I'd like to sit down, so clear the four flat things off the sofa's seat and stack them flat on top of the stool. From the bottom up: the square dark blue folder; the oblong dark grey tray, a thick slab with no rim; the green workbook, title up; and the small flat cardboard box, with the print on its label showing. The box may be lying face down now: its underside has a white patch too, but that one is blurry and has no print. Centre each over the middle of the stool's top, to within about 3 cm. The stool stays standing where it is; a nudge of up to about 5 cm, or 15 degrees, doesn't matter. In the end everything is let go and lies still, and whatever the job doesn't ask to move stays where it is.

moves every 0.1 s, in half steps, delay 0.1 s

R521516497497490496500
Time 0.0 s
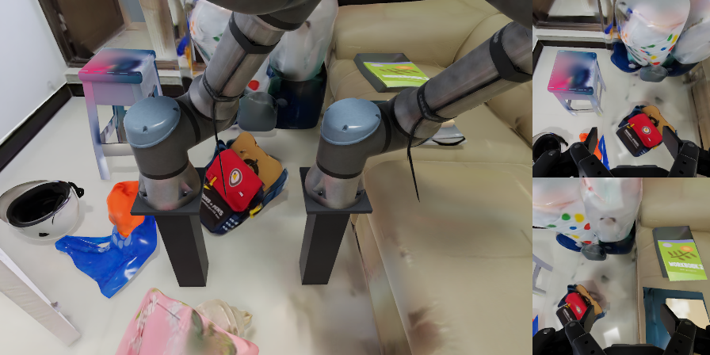C543 R558538488499588548600501501088 L423538484500588548600498504088

R541534494494478495500
R581566490489458490500
R615592485485442486500
R644614481482426482500
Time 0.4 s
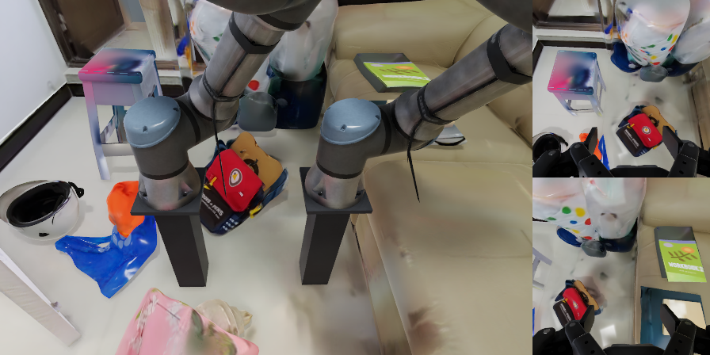C543 R563541488497589545600498510088 L423538484500588548600498504088

R664628478481418479500
R674636476480412478500
R679640475480410478500
R683642472478408477500
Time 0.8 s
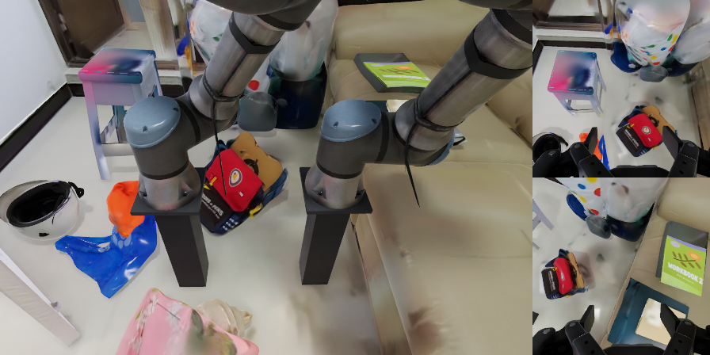C543 R581556485492593536591492541088 L423538484500588548600498504088

R684644473478408477500
R685644471477408479500
R684642473477408479500
R684642473477408479500
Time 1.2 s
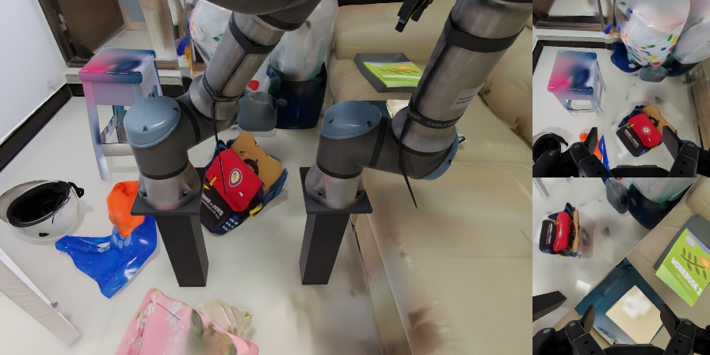C543 R600571483490596525571490570088 L423538484500588548600498504088

R684642473478408477500
R675634474478412477500
R665628476479418480500
R643610479482428482500
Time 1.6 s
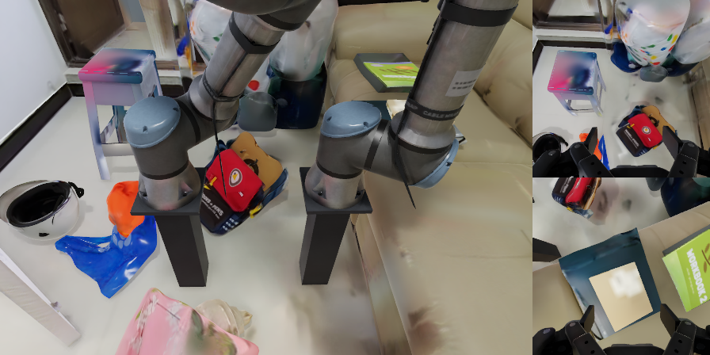C543 R624590480493599510535493594088 L423538484500588548600498504088

R624596480485438486500
R598574485488452487500
R575558489491464491500
R550538494494476495500
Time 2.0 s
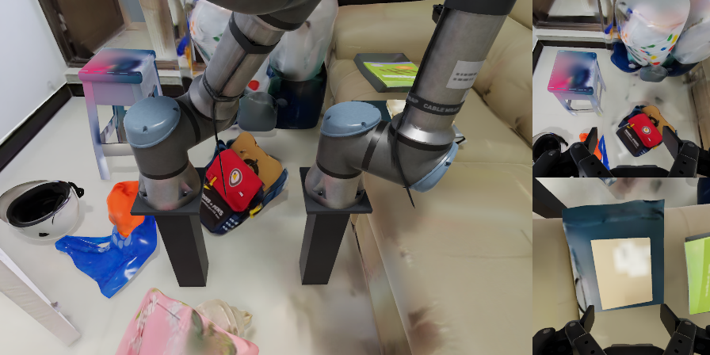C543 R640602477498600502508498600088 L423538484500588548600498504088

R531522496496486495500
R517512497497492496500
R509506500
R504502500
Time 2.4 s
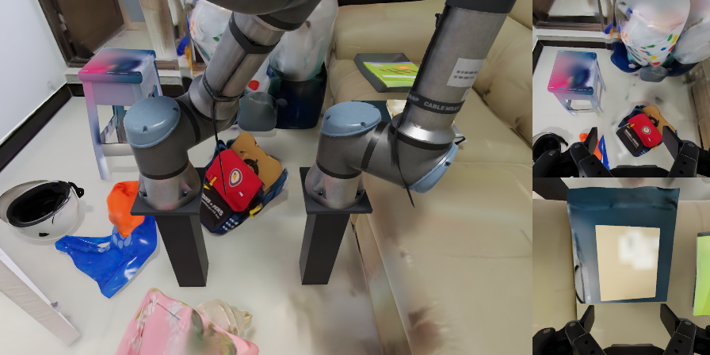C543 R644605477500600500500500600088 L423538484500588548600498504088

hold
hold
hold
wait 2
R516526499 L509506509504498497472
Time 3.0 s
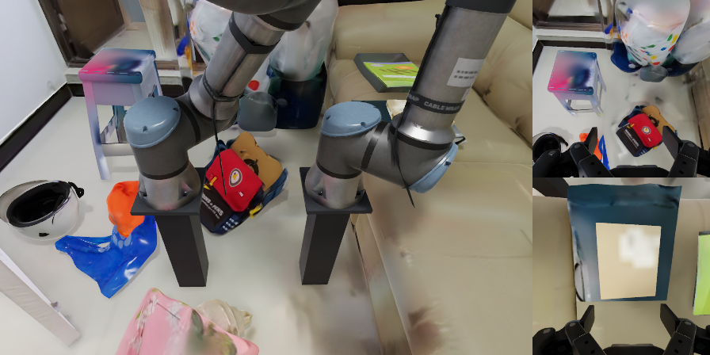C543 R645605477501600500500500600088 L423538484500588548600498504088

R531550500 L515512519507498495472
R563598500 L531524536514496489472
R588638500 L543534551521494486490
R606666500 L559544564527492478482
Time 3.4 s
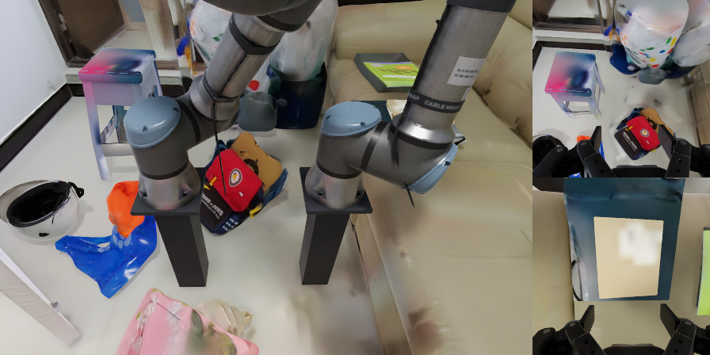C543 R648611477501600500500500600088 L424540486501587550600496505071

R615684498502500501500 L574554576532492473500
R606674498 L584560581533492470500
R595660499 L592564583532494467500
R563634500 L600568580532496464500
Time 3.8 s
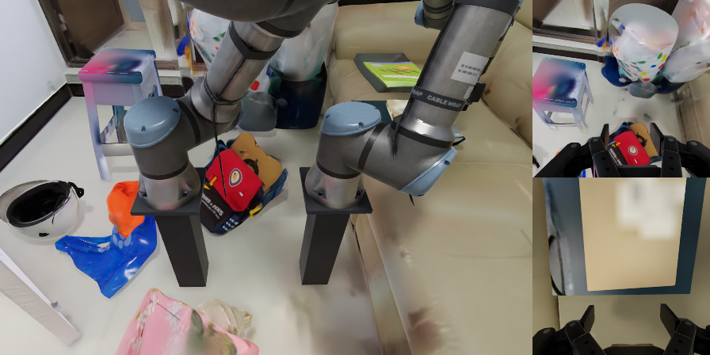C543 R661631477500600500499500600088 L432546495508579560599485507060

R534610499 L605570576528498463500
R498576499 L610572570526500462500
R469550500 L613572564524502461500
R443530498 L617574557521504459500
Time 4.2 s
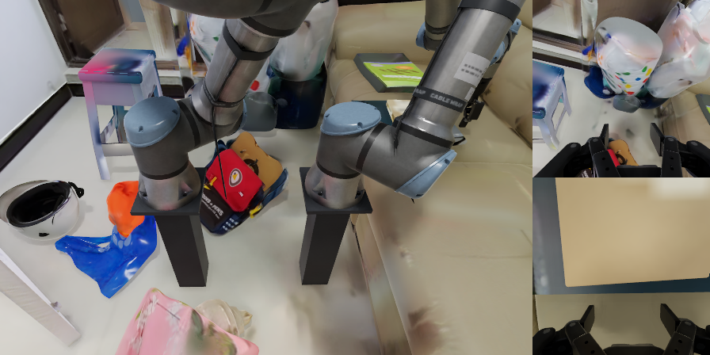C543 R666645477500600500499500600088 L442553504516571569596472506060

R426516500 L619574552518506460500
R435502500 L620576546516508459500
R451492500 L623576540516510461500
R475460501 L624576534514510460500
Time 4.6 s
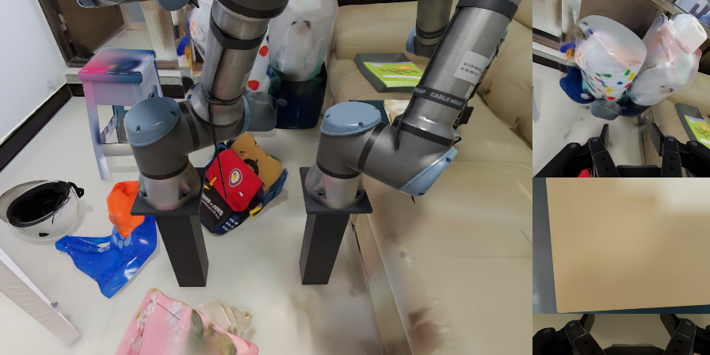C543 R659648477500600500499500600088 L458562512530559575589454501060

R493432501 L627576529511512461500
R497406501 L628576522509514460500
R496388503 L628578518507514461500
R469400504 L629578512505516460500
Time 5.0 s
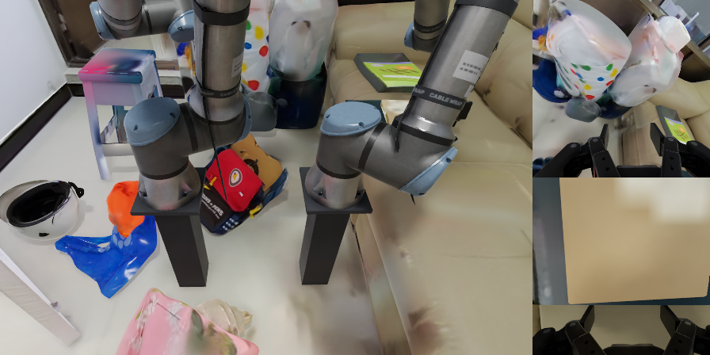C543 R656642476500600500499500600088 L472572516542549576580440494060

R439416505 L627578506504518462500
R389444506500502500500 L628580500501518462500
R348468508 L628580496501520462500
R309486510499506502500 L626580490498520463500
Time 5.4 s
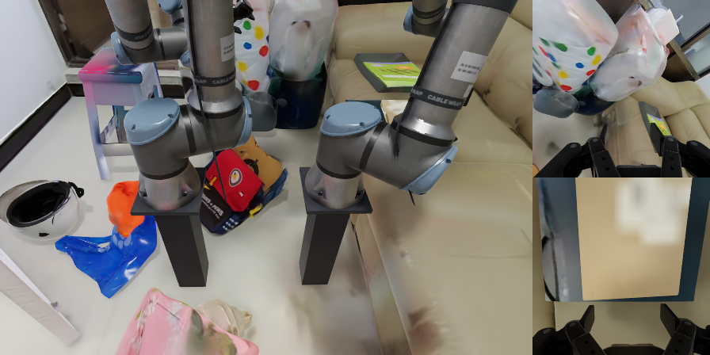C543 R650632477500600500500500600088 L488581518555540574569429488060

R283496511500506500500 L626580486496522464500
R275500511500506500500 L626582481495522466500
R273502510500506500500 L625582476495524466500
R296504508 L625582471494524468500
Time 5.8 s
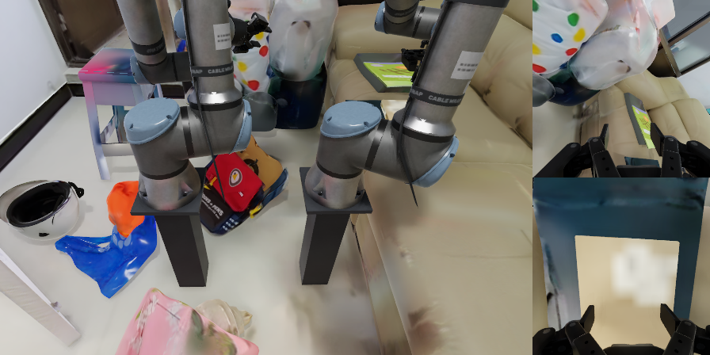C543 R625631479500600500502500600088 L503590517566531568556419483060

R317506508500506500500 L622582468492526467500
R359526504 L620582462491526469500
R393546504 L619582460489528470500
R432562501 L618584454488528471500
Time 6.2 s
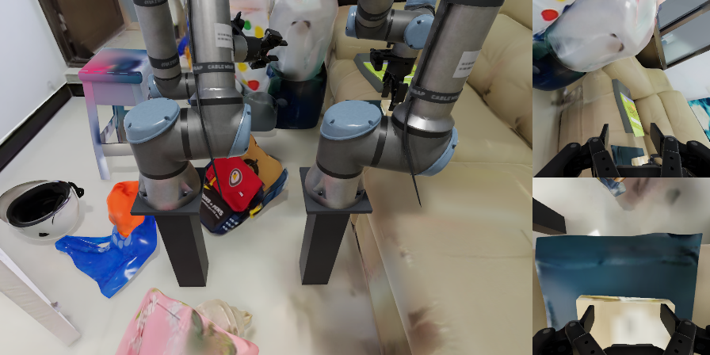C543 R603632480500600499504501600088 L517600513577523560542412480060

R462572501 L615584451487528473500
R498560499 L613586445487530473500
R525544499 L610586442486530475500
R557524498 L608586438485530477500
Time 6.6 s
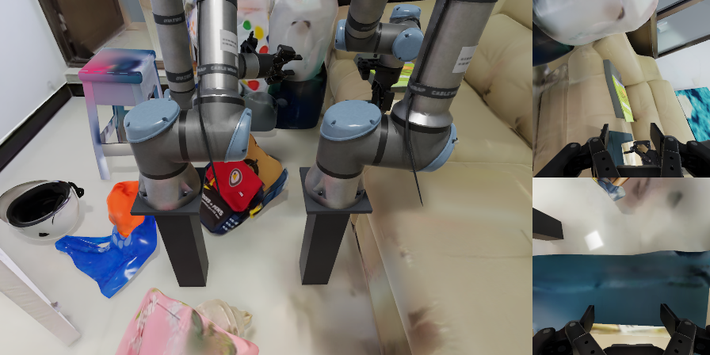C543 R597640480500600500504500600088 L531610508585517549529406481060

R582510497 L605586435485532477500
R602500498 L603586429484532478500
R614496497 L603586427483534480500
R619494496 L598586422482534482500
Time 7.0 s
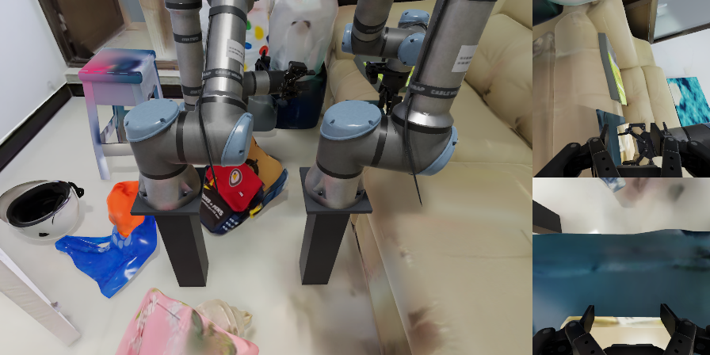C543 R605642480500600500504500600088 L544620501592511537518403484060

R624494494 L595586420481534484500
R626492495 L591584418481534484500
R627492493 L588584415480534486500
R627492493 L583580417480534486500
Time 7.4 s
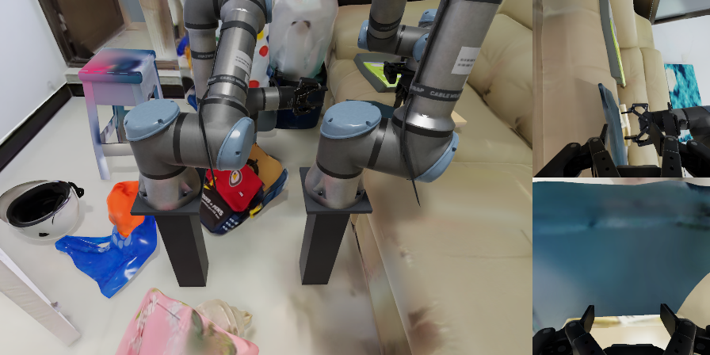C543 R620642479500600500504500600088 L555630491597506523509401489060

R627492493 L579578419481532488500
R627492493 L581568429483528489500
R627492493 L585560438486524493500
R626492495 L589546453489518495500
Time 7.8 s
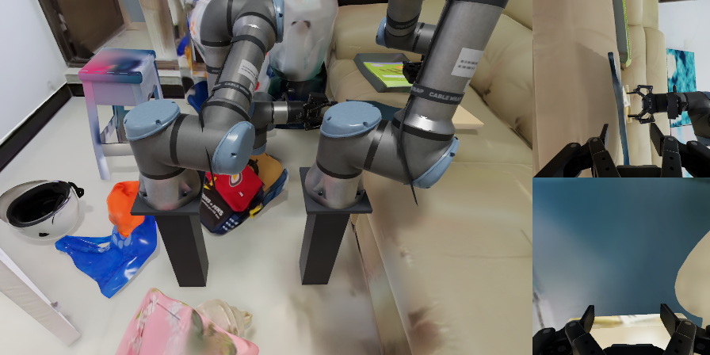C543 R635641478500600500504500600088 L565639482600502510502400496060

R623492496 L591532466493514496500
R604492495 L589520480495508497500
R583492495 L584512489496506498500
R547474497 L574508495
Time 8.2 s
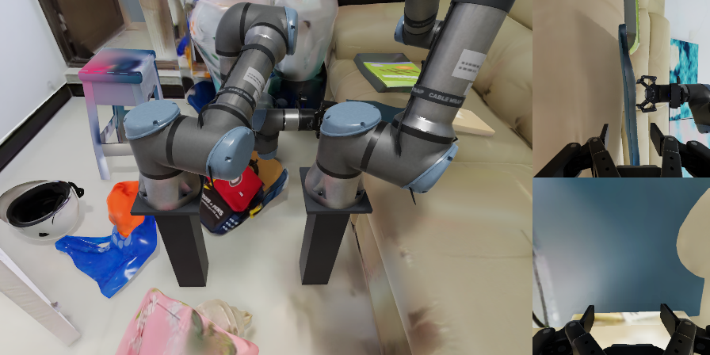C543 R649640478500600500504500600088 L576643478600500503500400499060

R516458499 L564504497
R496414500500498500500 L552504499
R487372500500494500500 L541502499
R484350501500492500500 L528502498
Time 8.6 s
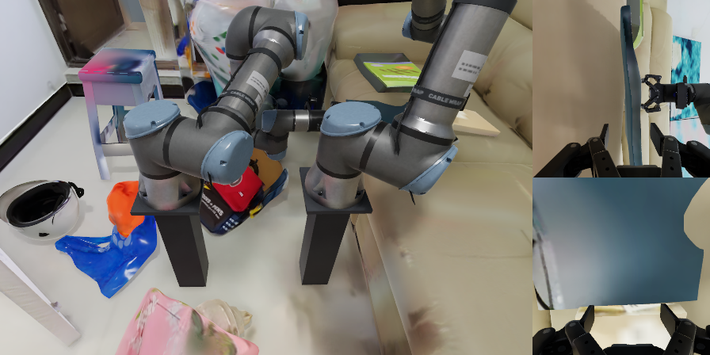C543 R653637477500600499504501600088 L583643477600500502500400500060

R484338501500492500500 L516502499
R486360502502492501500 L509502500
R488382501503494499500 L504502500
R493420501
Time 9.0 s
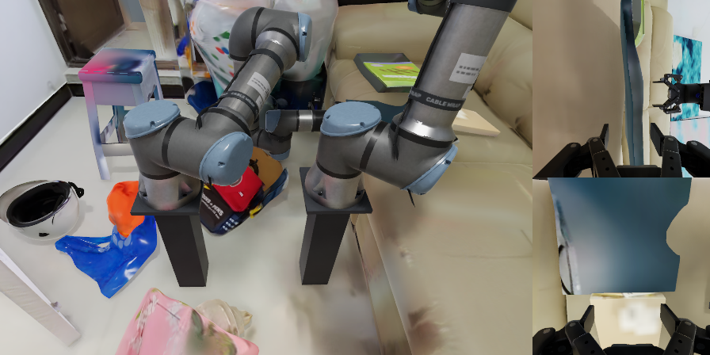C543 R650618478500600499501501600088 L586643477600500502500400500060

R495448502
R497470501
R499484502
R499490502
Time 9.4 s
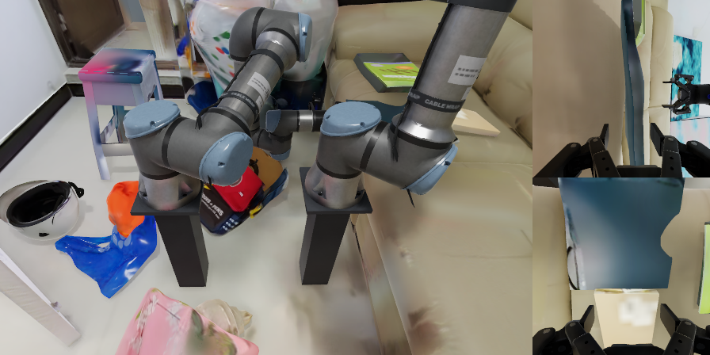C543 R650611478500600500500500600088 L587644477600500502500400500060

R502494501
R502494501
hold
hold
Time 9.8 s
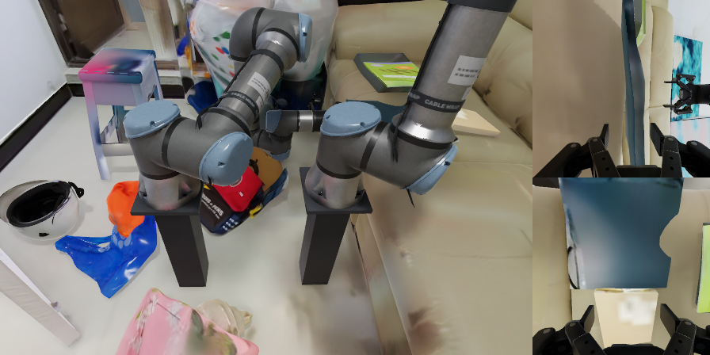C543 R650610478500600500499500600088 L587644477600500502500400500060

hold
hold
hold
hold
L500500500500500500460
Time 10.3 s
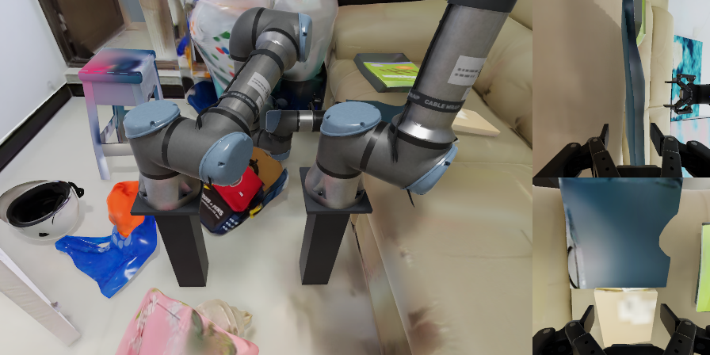C543 R650610478500600500499500600088 L587644477600500502500400500060

L500500500500500500460
L500500500500500500460
hold
L500498500500500500460
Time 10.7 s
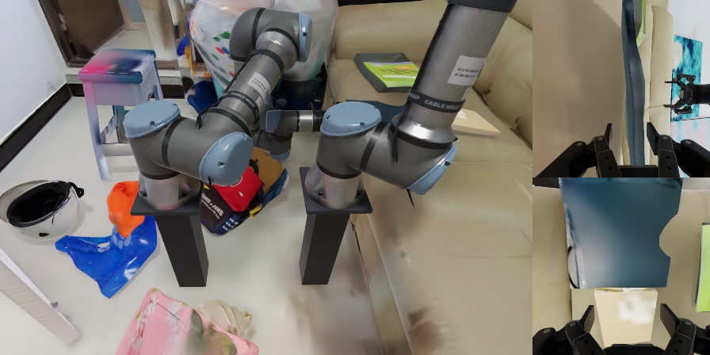C543 R650610478500600500500500600088 L587644477600500502500400500043

L500498500500500500464
L480496499500500500479
L460492500500500500479
L451472500500500500479
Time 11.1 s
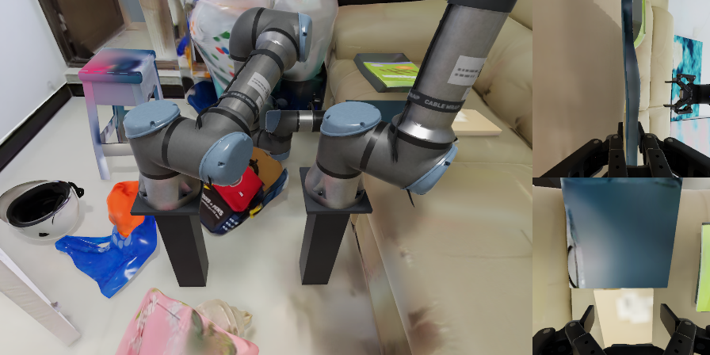C543 R650610478500600501500499600088 L586644477600500502500400500021

L448452501
L455422500
L462400501
L470402501
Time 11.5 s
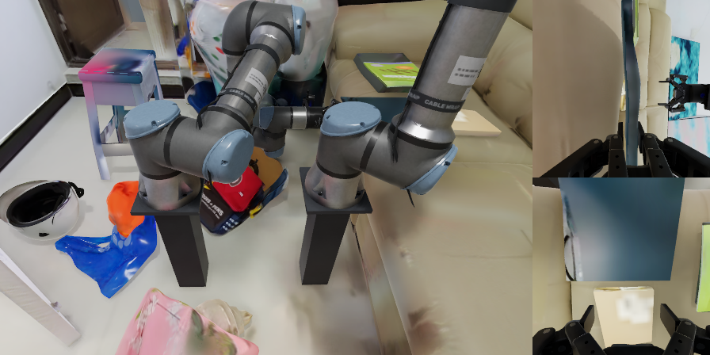C543 R650610478500600500500500600088 L580639477600500502500400501021

L478410500
L487436500
L491458500
L496476500
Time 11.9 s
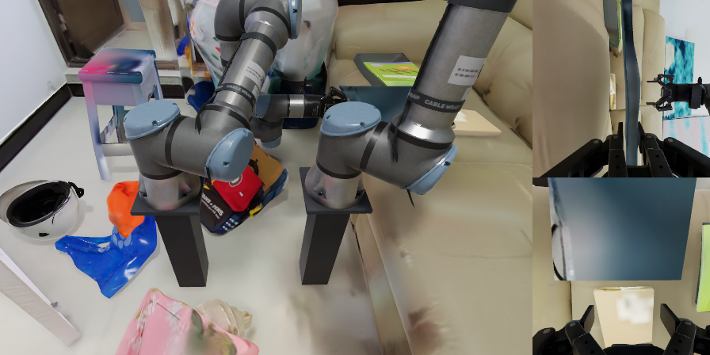C543 R650610478500600500500500600088 L577629477600500502500400500021

L497486501
L499492502
L499496502
hold
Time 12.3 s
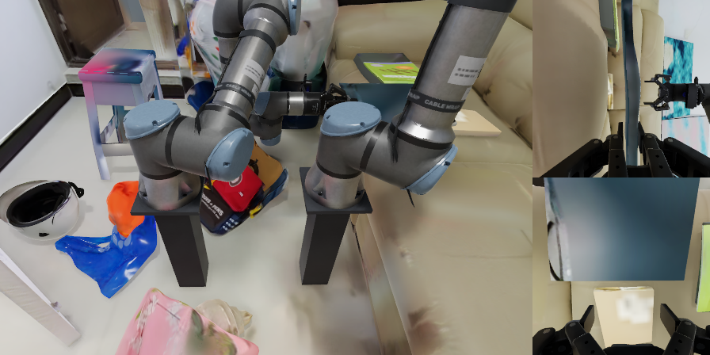C543 R650610478500600500499500600088 L577627477600500502500400500021

hold
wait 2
R497496514500512500500 L473500509500492500490
R495494527500524500500 L445500515500484500490
R491486554500548500500 L392498530500468500490
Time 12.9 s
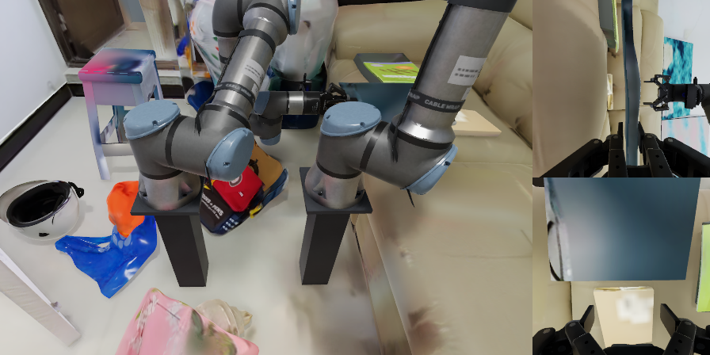C543 R650610478500600500501500600088 L576626477600500503500400500021

R489480575500566500500 L349494542502456501490
R486474594500584500500 L314490553500446500490
R484470606500594500500 L290484559500440500490
R483468613500600500500 L279472563502436496490
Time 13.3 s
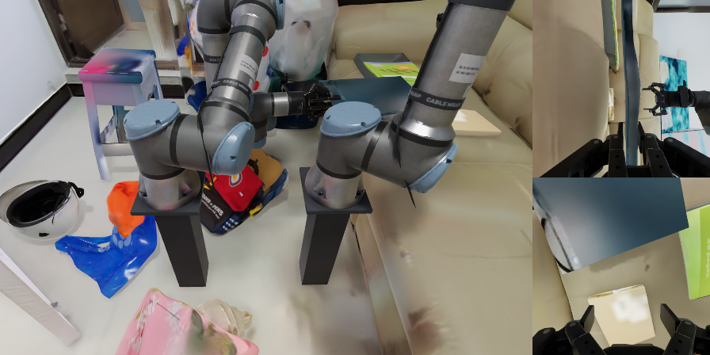C543 R648608486500600500525500597088 L560626482598500519500400500021

R481466616499602502500 L275460563504434493490
R480466618499604502500 L278442562506436488490
R479466620499604502500 L280426561510436480490
R479466620500604500500 L284410558514440476490
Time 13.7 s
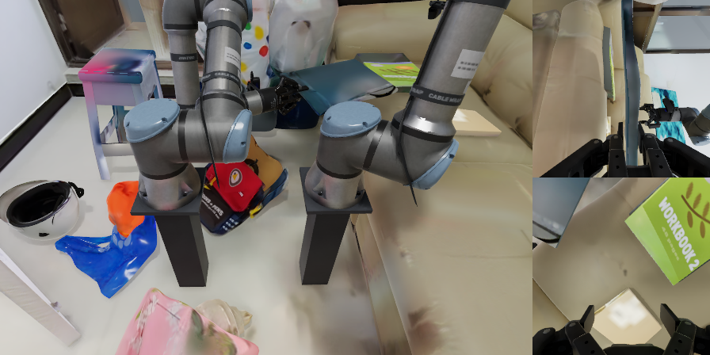C543 R646604500500600500563500578088 L533621490590497544497400498021

R480466618500604500500 L288396556519442472490
R481468612500598500500 L289390552523444472490
R483470604500592500500 L290388550525444472490
R484474588500580500500 L287396548525444477490
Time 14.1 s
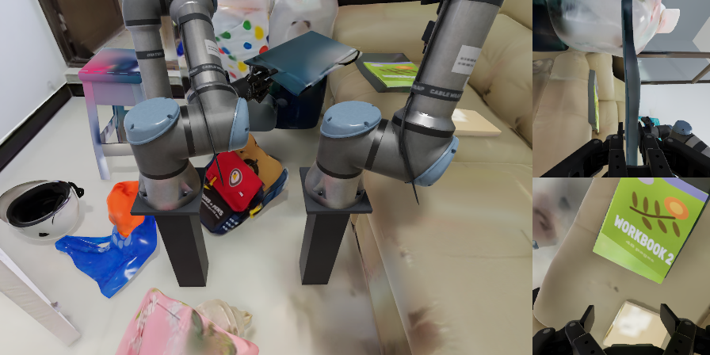C543 R644600514500600500590500545088 L507609498575484564488401489021

R485478578500568500500 L281402546524444479490
R490484560500554500500 L274418542522444484490
R492488547500542500500 L270434538517442489490
R495492531500528500500 L265452530513442493490
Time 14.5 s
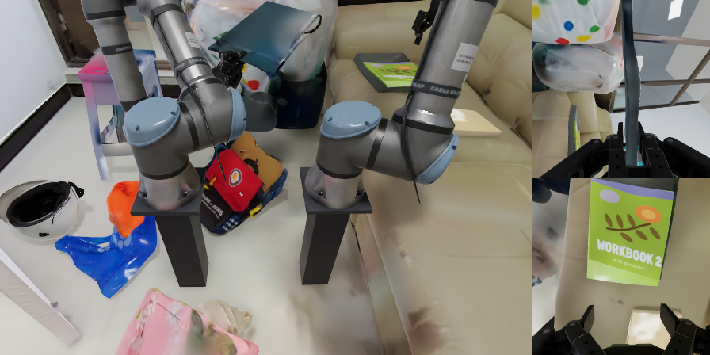C543 R642597523500600500599500516088 L481597504556471577483404476021

R497494519500516500500 L261464524509440496490
R499496511500508500500 L258478516504440497490
R499498506 L257486511501440498490
L256498504498442499490
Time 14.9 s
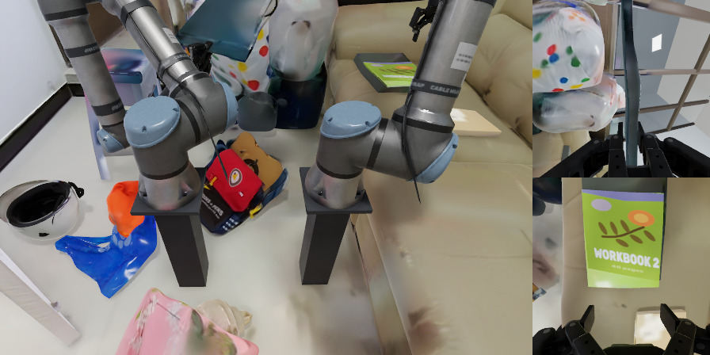C543 R642596526500600500600500507088 L453593507535466587488406469021

L255506496496442500490
L255522496490446502490
L257536497484450501490
L263558507475456501490
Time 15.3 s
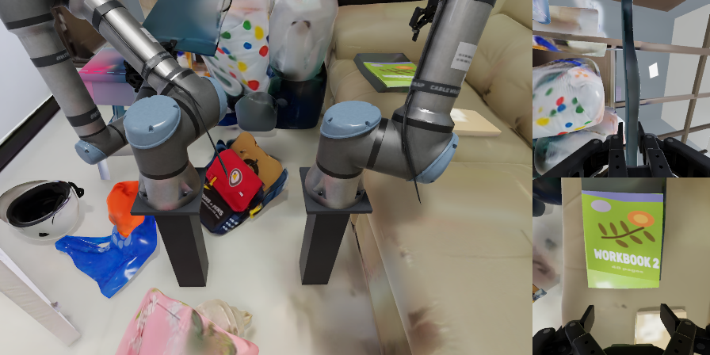C543 R642596526500600500600500507088 L423593508513468594496405468021

L269576517469462500490
L276590530464470500490
L282600540460476500490
L289596548461482498490
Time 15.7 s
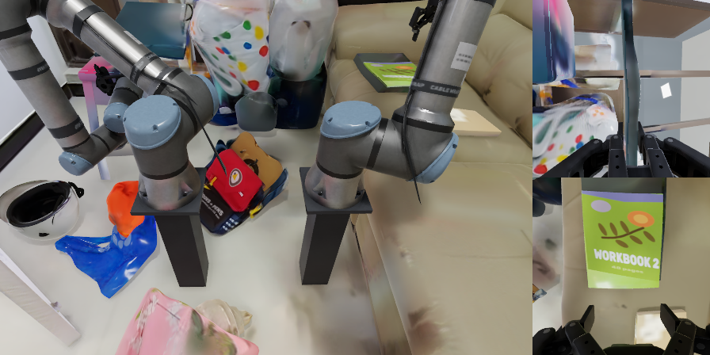C543 R642596526500600500600500507088 L395601510497479598500402479021

L295590555463484497490
L314576556472488497490
L331562555479490498490
L365568545485494499490
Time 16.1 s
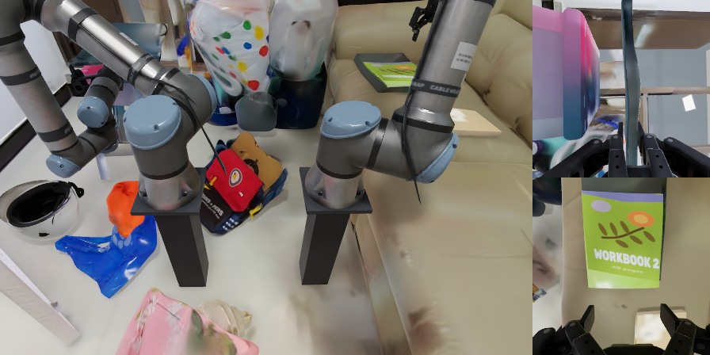C543 R642596526500600500600500507088 L371611516490494599501400494021

L393576538489496499490
L431574525494498499490
L458572517
L478552509
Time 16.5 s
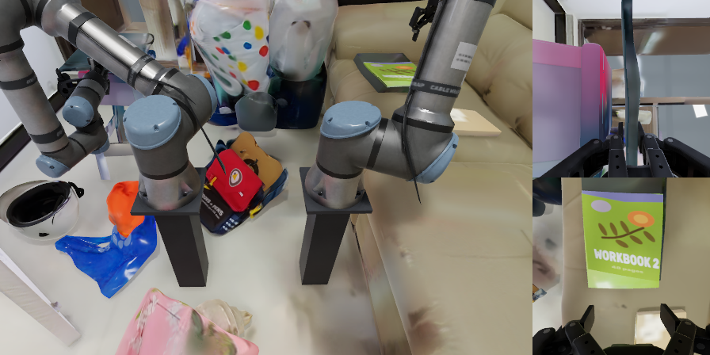C543 R642596526500600500600500507088 L357619521488499599500400499021

L491536504
L496522503
L499512502
L500508500
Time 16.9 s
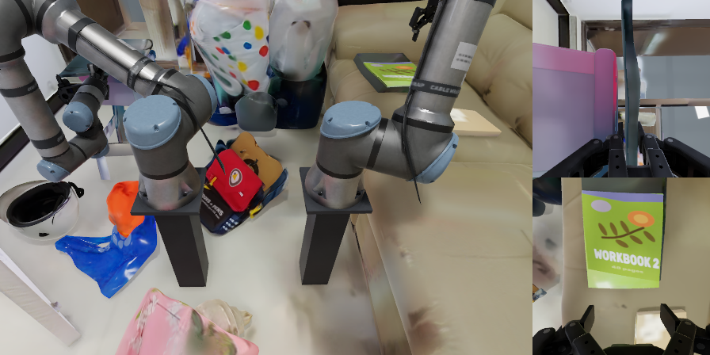C543 R642596526500600500600500507088 L355623521487499599500400499021

L502506501
L502504501
hold
hold
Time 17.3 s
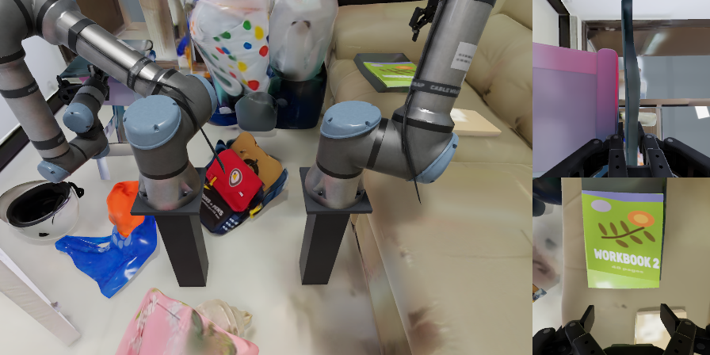C543 R642596526500600500600500507088 L355624521487500599500400500021

hold
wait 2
R502526487 L498500499500500500525
R505554478 L499500497500500500525
R507606454 L505500482497500514525
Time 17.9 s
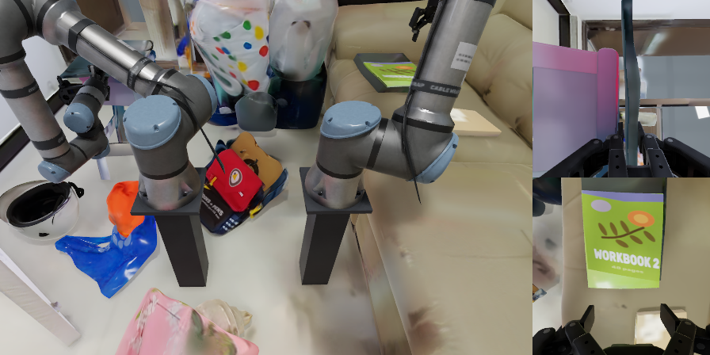C543 R642597526500600500600500507088 L355625522487500599500400500021

R512646437500502500500 L509500464497500528525
R513674426 L515500445494500546523
R514688420 L519500431491500561507
R513680426 L508494441490500576500
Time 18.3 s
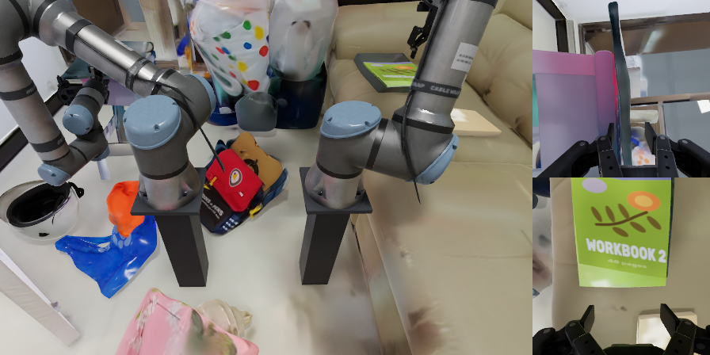C543 R643612520500600500600500506088 L355624518488500599510401501046

R511664434 L494488454489500588500
R507636452 L483482471488500590500
R505614469 L476478481488498590500
R501582494 L476478494490498578500
